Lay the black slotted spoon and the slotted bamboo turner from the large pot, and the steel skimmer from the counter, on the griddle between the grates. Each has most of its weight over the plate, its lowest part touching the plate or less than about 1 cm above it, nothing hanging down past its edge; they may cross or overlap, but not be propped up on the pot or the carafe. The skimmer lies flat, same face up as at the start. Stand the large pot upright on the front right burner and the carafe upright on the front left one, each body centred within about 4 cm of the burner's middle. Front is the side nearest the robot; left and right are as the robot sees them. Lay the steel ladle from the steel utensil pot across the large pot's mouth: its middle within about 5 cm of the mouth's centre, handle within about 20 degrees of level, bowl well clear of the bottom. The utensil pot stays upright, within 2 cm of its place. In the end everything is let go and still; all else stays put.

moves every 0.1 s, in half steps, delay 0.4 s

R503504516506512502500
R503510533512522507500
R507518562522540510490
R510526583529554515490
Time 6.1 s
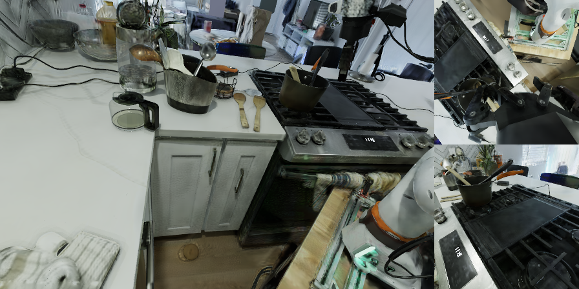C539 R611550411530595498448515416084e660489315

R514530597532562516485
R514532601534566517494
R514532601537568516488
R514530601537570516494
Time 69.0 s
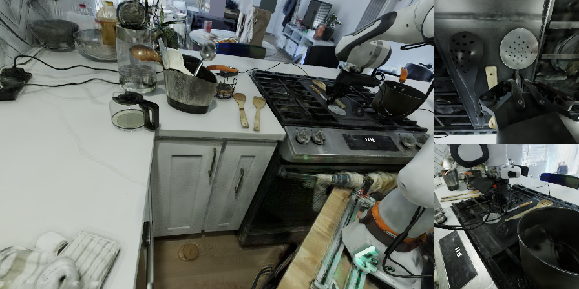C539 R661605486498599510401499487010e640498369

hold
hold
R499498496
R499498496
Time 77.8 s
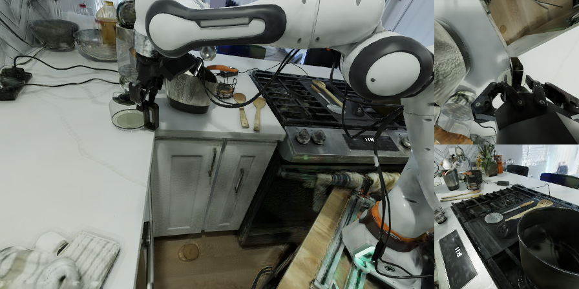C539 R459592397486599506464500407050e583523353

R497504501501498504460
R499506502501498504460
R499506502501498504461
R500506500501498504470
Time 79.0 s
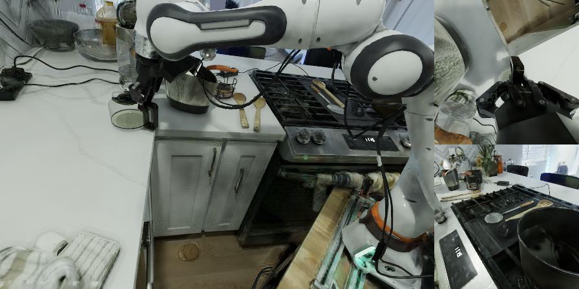C539 R458592397483598507465500406027e583522353

R504506499
R503506499
R503506499
R503506499
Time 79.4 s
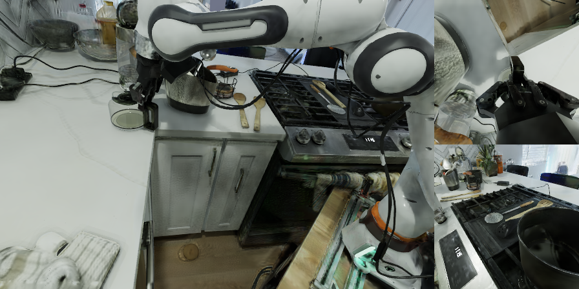C539 R458592397483598507465500406027e584521353

R503506499
R503506499
R503504499
R515476501
R524448504
R546418513499502497490
R569388516499506497490
R606388524498514499490
R638400529498522499490
R669426534498530499490
R682446537498536499490
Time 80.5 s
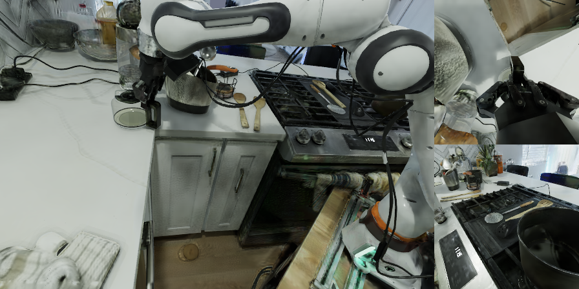C539 R462589400484598507465501406027e587517353

R687460536499540502490
R688464534501542504490
R684464533502542505490
R689464543503544503490
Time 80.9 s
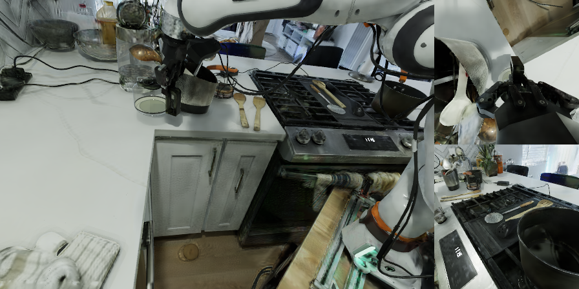C539 R485579409487599507453500412027e602504351

R688460551504544506490
R682458556504544506490
R674456555506544506490
R666454552506542506490
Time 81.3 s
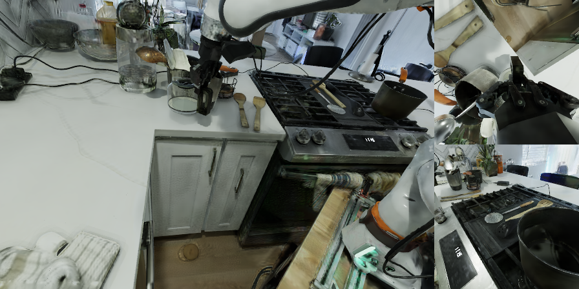C539 R507579413489599508440500420027e616494346

R661454548506542506490
R659454547508540507490
R658452551509540505490
R659452554509540505490
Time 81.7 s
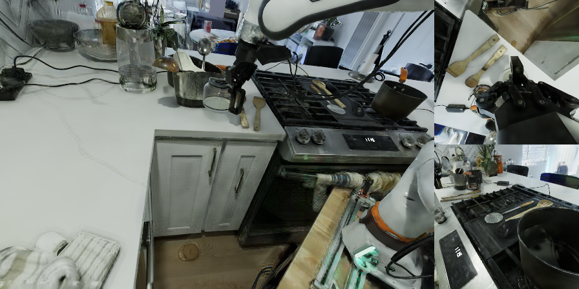C539 R536579422491599510425500434027e631489339

R659452556509540503490
R658452558509540503490
R655452559509540503490
R655452561510540502490
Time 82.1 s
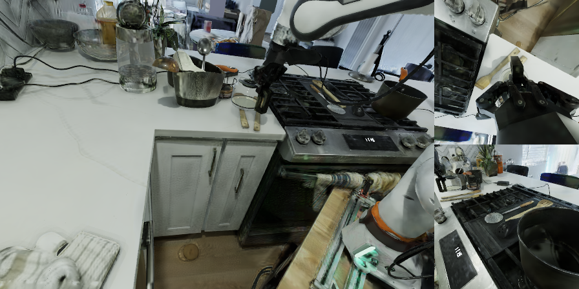C539 R562578430493599511414499449027e642487333

R645454559510536502490
R636458558508532501490
R621462555508528501490
R611466553508522501490
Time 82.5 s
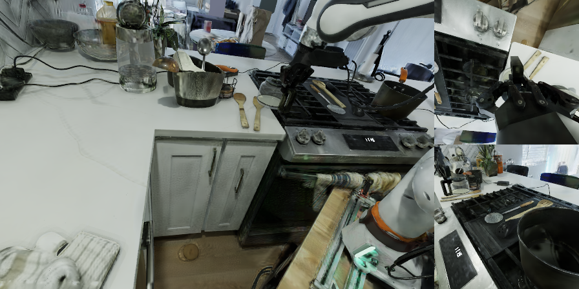C539 R587577437495599512406499466027e650486328

R597474550509518499490
R585480548509512499490
R563490544509508499490
R545498540509506499490
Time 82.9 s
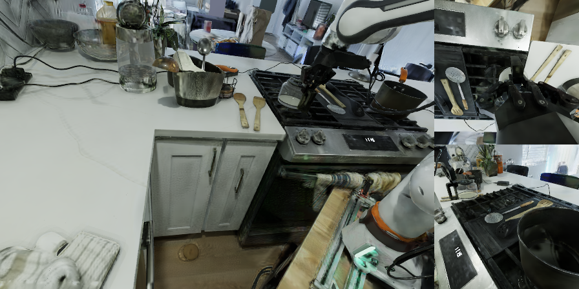C539 R610578443496599513402499482027e654487325

R527504536509502499490
R517508536510502497490
R509502535508500496490
R507504532506500496490
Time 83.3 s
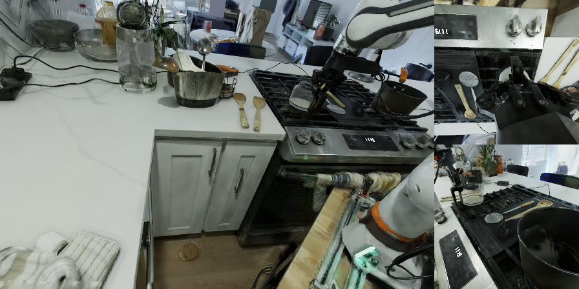C539 R619581445496599513401498487027e654487325

R507504532506500496490
R507506532506500496490
R508506531504500495490
R509506529504500495490
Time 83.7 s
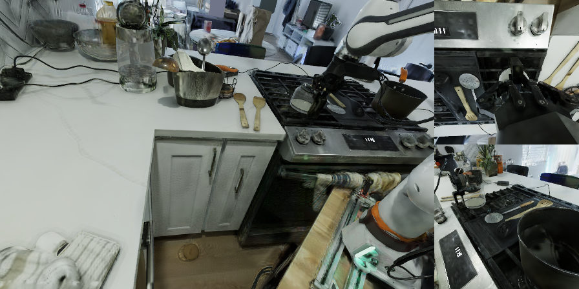C539 R620585446495599515401497487027e655487325

R509506529502500494490
R509506529502500494490
R509506529502500494490
R509506529502500494490
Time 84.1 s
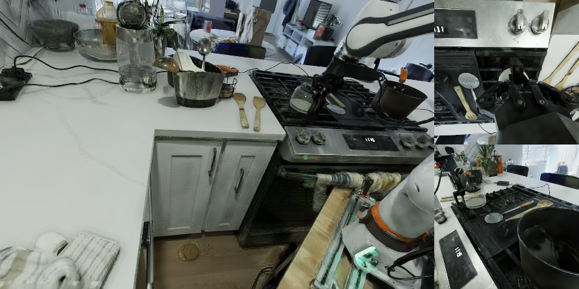C539 R620585446495599516401497487027e655487325

R509506529502500494490
R509506529502500494490
R509506529502500494522
R509506529502500494522
R509506529502500494521
R509502529504502495515
R505490527504502495507
R503482522
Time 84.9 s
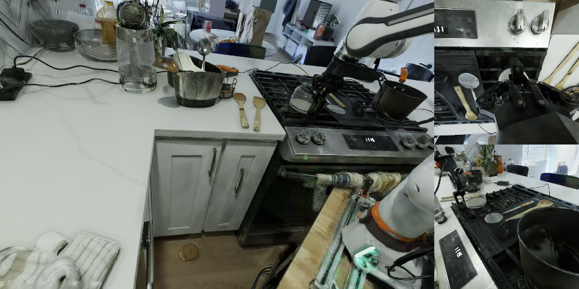C539 R620586446495599515401498487037e654487326

R502480518
R500484511
R501490504
R501496498
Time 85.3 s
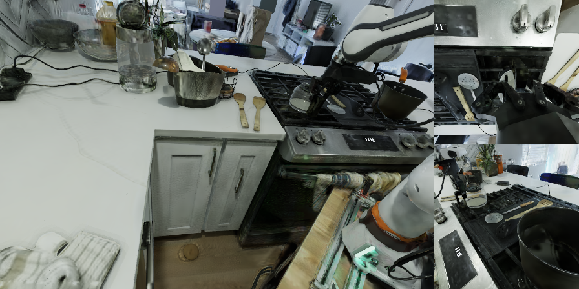C539 R621587449497599517401500486048e653487327

R500500494
R501502492
R500470487
R500438483
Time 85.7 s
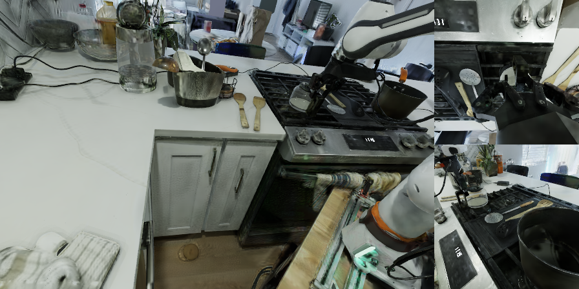C539 R621585451498598518401500487048e653487328

R456412482501504503500
R412398479507510505500
R363412478509516505500
R335432478511520506500
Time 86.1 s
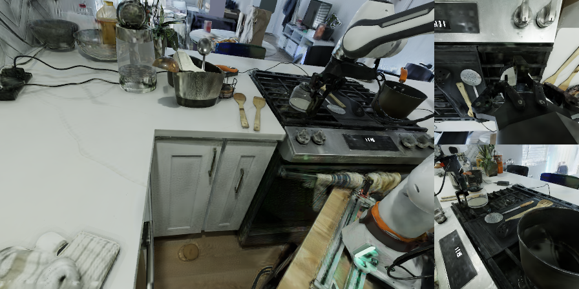C539 R622584450499599517401501488048e653487327

R323450484511522506495
R322462491509524505495
R326466498509526503494
R326468505509526503500
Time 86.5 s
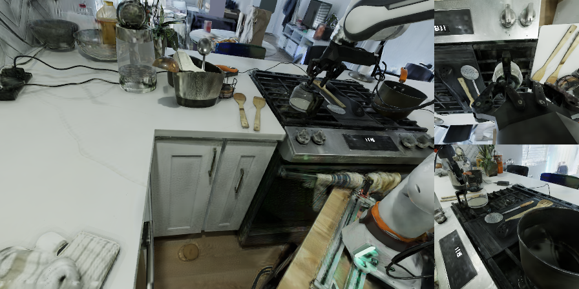C539 R603569449498597522400498496047e651487326

R325468508509526503500
R322466510509526503500
R322466510508526503500
R319464511508526503500
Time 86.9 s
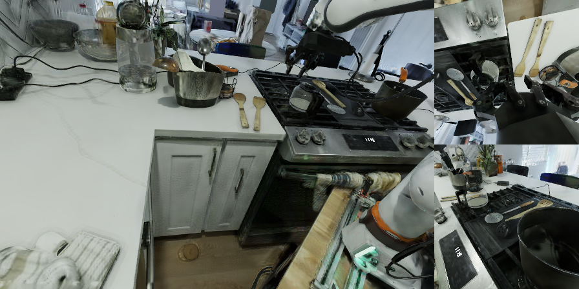C539 R580564447498596528400496507041e646486329

R318466510508526503494
R315468511509526503494
R310474512507524505494
R309480511507524505500
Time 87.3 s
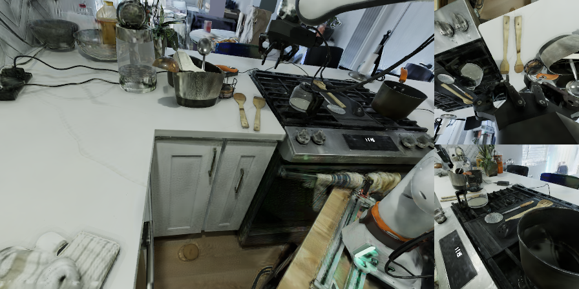C539 R554559447500594534402493520041e635488337

R315492511505520504500
R321502512506518502500
R345512512504512501500
R364516510501510503500
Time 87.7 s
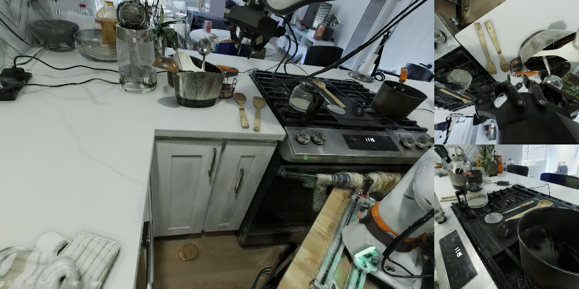C539 R525554447503592539406489533034e619494348

R395512508499506502500
R418506508
R440500506
R454498503
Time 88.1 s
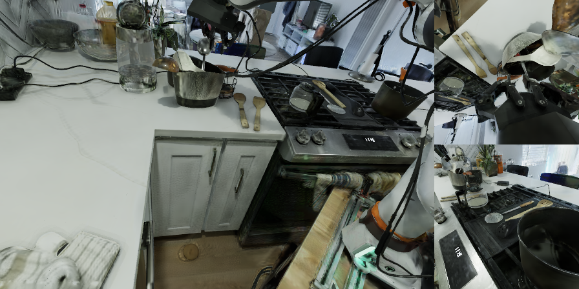C539 R504556447506591542409487540034e604504357

R468496499
R478494496
R483494494
R488494491
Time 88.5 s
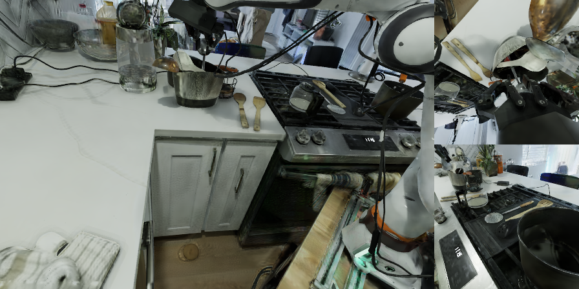C539 R497557449506591541410487542034e596512360

R489496490
R491498490
R493498491
R494500494
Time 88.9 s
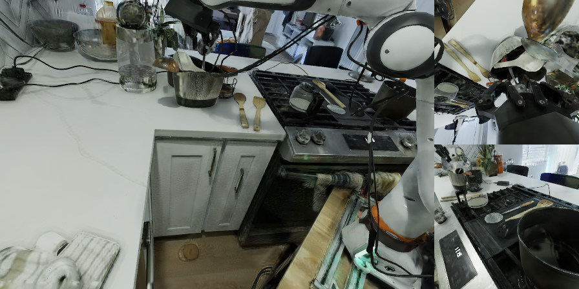C539 R496557449506591541410487542034e594514361

hold
hold
hold
hold
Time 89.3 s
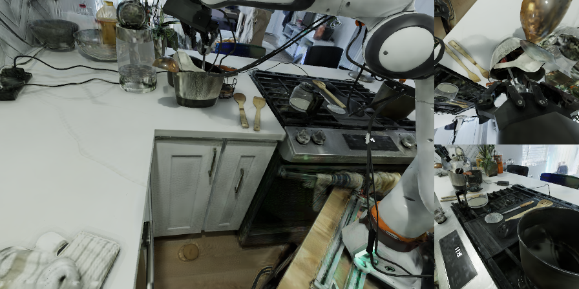C539 R494557448506591541410487541034e593515361

hold
R506504496493510508500
R511508493484518513500
R519514490474534525500
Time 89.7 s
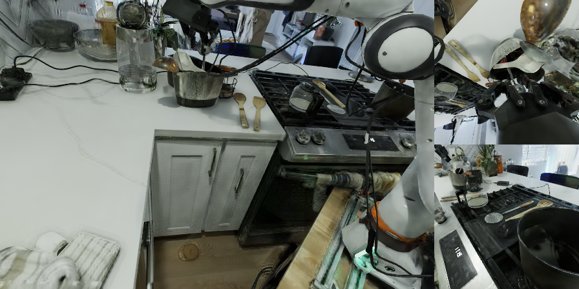C539 R494557448506591541409487540034e593515361

R526516486466546530500
R530516483462552535500
R534514478458556538500
R534514470457556537500
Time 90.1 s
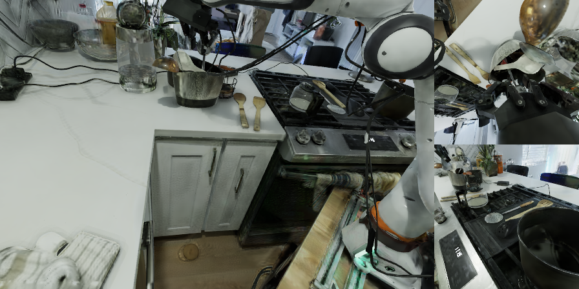C539 R495559448503594534414485549034e595515363

R536514466456558539500
R536516464458558538500
R537518462458558538500
R537520462462554533500
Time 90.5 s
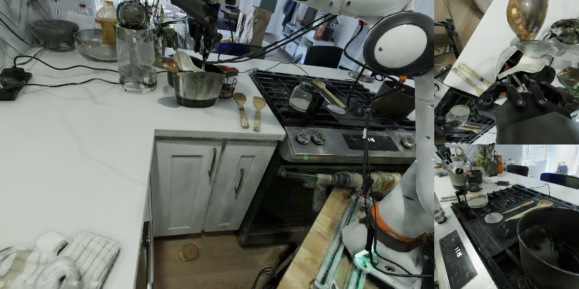C539 R498561447491599513432484572034e599513366

R537520462466550528500
R530534464475538521495
R522548468484530513495
R515556469491522507500
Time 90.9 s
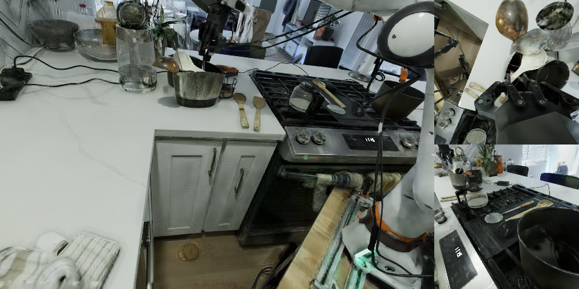C539 R501563446476597498451490587034e605509367

R510560474494516504500
R508552477497512503500
R509544482499512502500
R508532484499510502500
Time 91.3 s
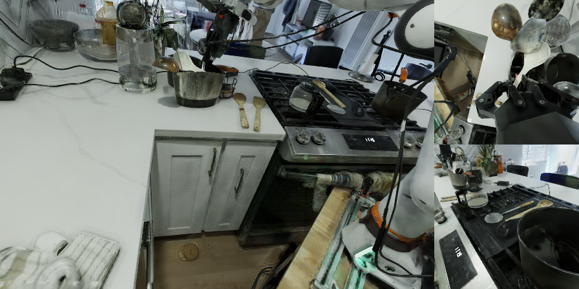C539 R502569444468594491463496593029e610505366

R507522486499510502500
R509514488501510503500
R508510490501510503500
R508506490501510503500
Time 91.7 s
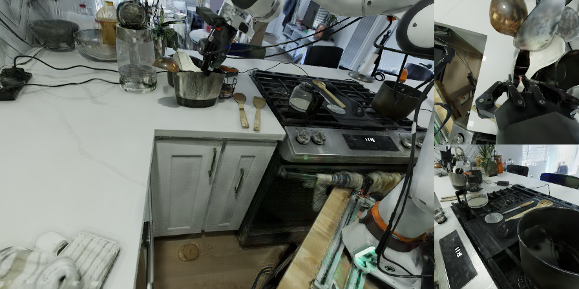C539 R502576442468594491465497593029e610505366

R509502488499508502500
R509500488499508502471
R509500488499508502471
R509500488499508502473
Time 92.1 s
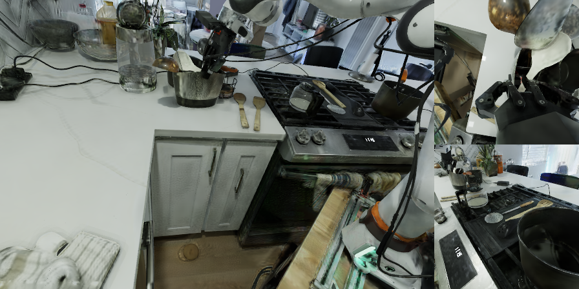C539 R502578442468594491465497594029e610505366

R510500489499508502481
R509504493499506502490
R508504496
R507504498
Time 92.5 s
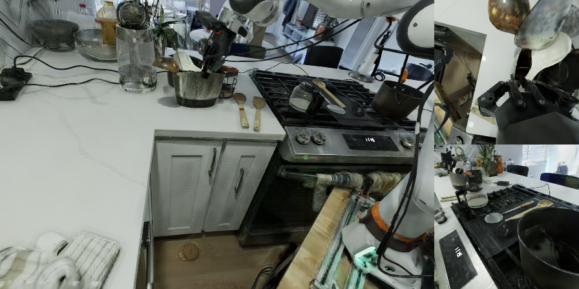C539 R502577442467594491466497594007e611504365

R507502498
R506502500
R506502502
R506500502
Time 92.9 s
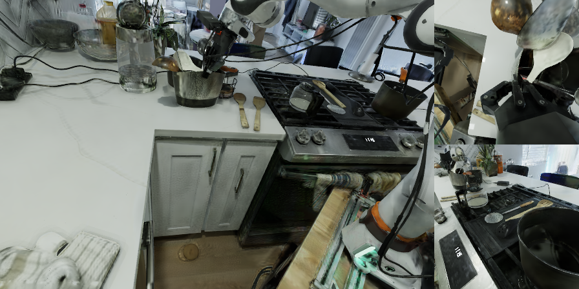C539 R502577441466594492468496595004e612503364

R506500502
R506500502
R506500502
R506500502
R504500501
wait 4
R495500492501508498496
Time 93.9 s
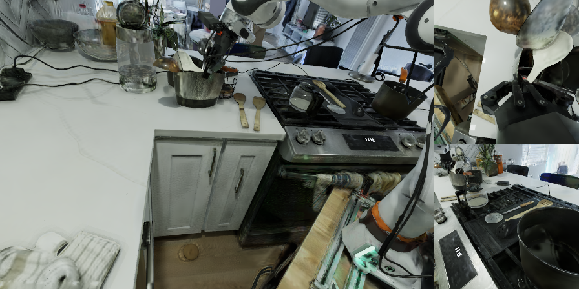C539 R503578441466594492469497595004e612503364

R485498484501518498496
R477496475501526498496
R469494468503532499496
R462494463504534499496
R459494462506534502496
R456494463506532502496
R455494465506532502496
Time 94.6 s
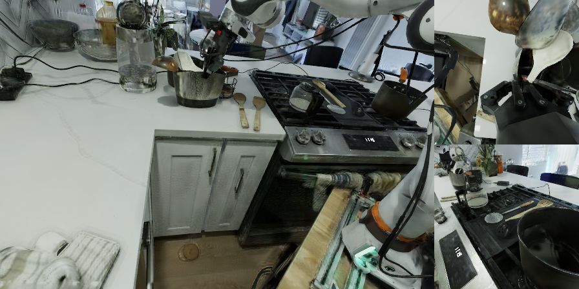C539 R502577439466594493478499598004e612502362

R451494465506532502496
R448496466505532504496
R446496468505532504496
R446498468505532504496
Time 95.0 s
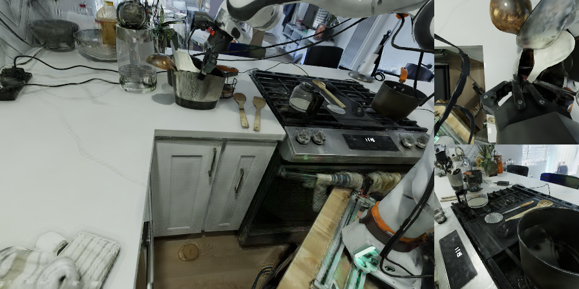C539 R498578435467594499495499600004e611501359

R447498470505526504496
R448500473504522506496
R453500478504514506496
R456502482506510506496
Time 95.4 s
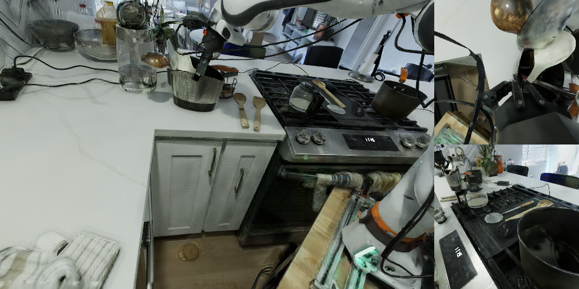C539 R493577431469595506514499599004e610501357

R459502485506506506496
R462502486506502506496
R464502489506500506496
R465500490506498506496
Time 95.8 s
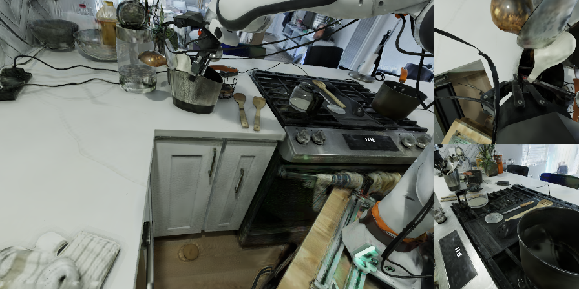C539 R491577430470595508523499597004e609501356

R465502490506498506496
R465500490506498506496
R467500490504498506496
R470500493504498506496
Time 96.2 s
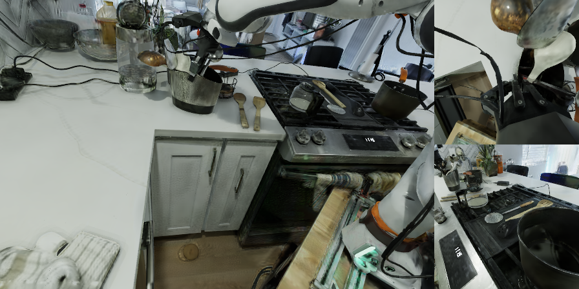C539 R491577429470595509525498597004e608501355

R474500495503498503496
R479500499
R483500500
R486500503
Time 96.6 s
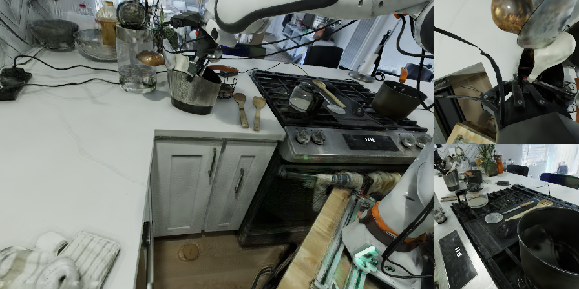C539 R489578428469594510525498597004e608501355

R490500505
R492500505
R492500505
R488500510499502502496
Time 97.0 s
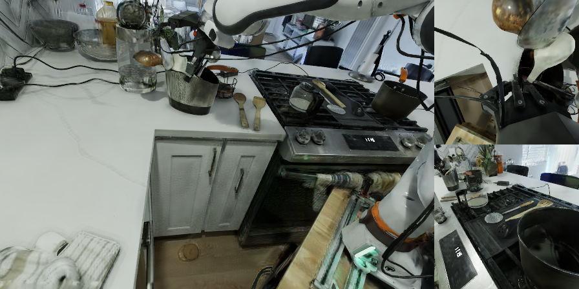C539 R488578427468594511524497597004e607501354

R483500517499506502496
R482500519499508502496
R484500522502508501496
R488500521
R493500519
R498500518
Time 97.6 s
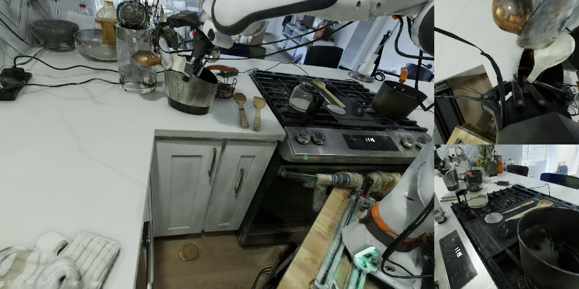C539 R486578427467594511525497597004e607501355

R502500518
R503500516
R505500515
R506500513
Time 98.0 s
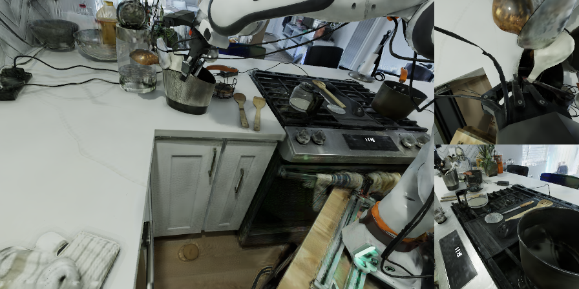C539 R484578428467594512527497596004e605502355

R506500513
R506500513
R507500511
R507502509
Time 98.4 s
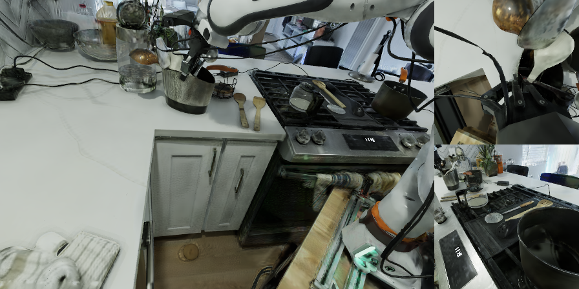C539 R484577428467594512527497596004e605503355

R506502506
R506502506
R506502506
R505502504499500497522
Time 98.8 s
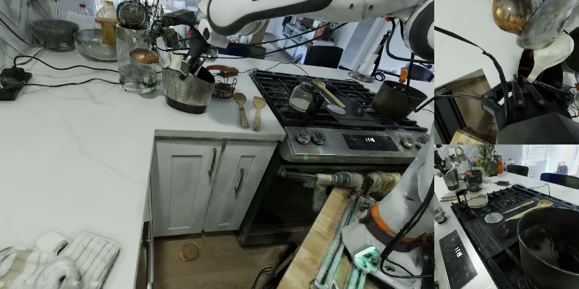C539 R484577429467594513528497596004e605503356

R504500501499500497522
R506478500499500497521
R506452494498500499513
R509426486497498497505
R516408478498496495500
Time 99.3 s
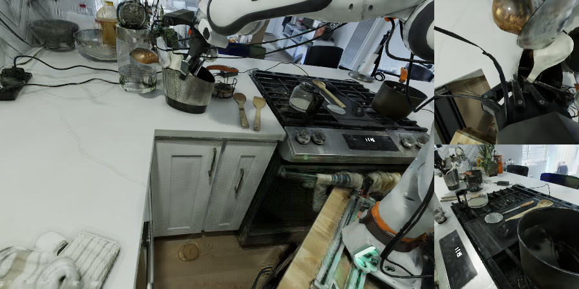C539 R484577431467594514528496596017e605503356

R522418487504478484500e499494485
R530434494509460476500e488504491
R529460498512442466500
R521480501516434463500
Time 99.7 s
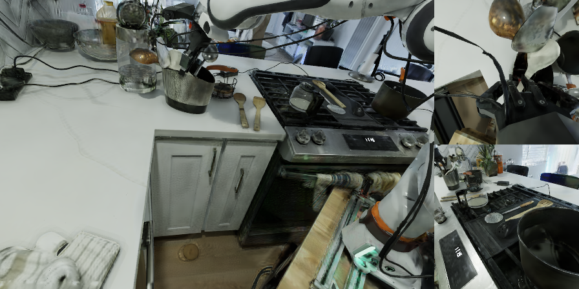C539 R483571432467593515528495596026e604503356

R514494507516430461500
R510500512516428461500
R510498514517428459500
R510494514515428459500
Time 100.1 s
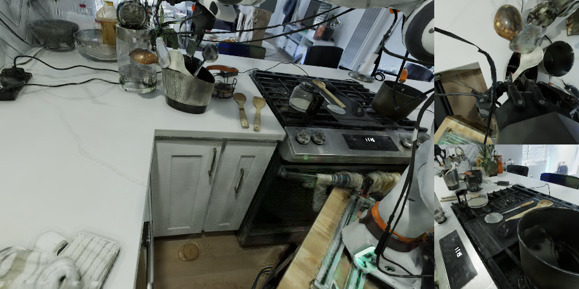C539 R488561435476596517506484599026e603504356

R510490512514428461505
R510488512514428461505
R510490512514428461505
R513490511514428461500
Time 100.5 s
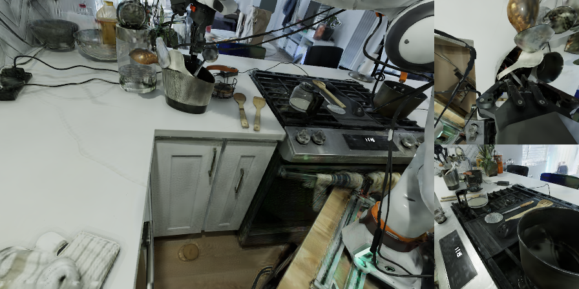C539 R491561440489597523470475592026e598509358

R512492507514434462500
R514492503511438464500
R513494498507446469500
R513494494506454472500
